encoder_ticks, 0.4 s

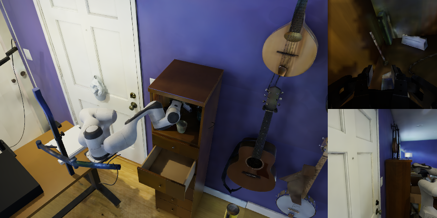R joints 38 -80 -81 -127 -25 120 -93, 344 389 -273, -54 66 -53, 84 45 -30, 35. Camera 1179 -681 856, -50 59 -64, 77 64 -1
2477,1137,1121,602,1761,3411,995,35

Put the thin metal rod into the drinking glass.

2504,1127,1111,609,1753,3428,955,35
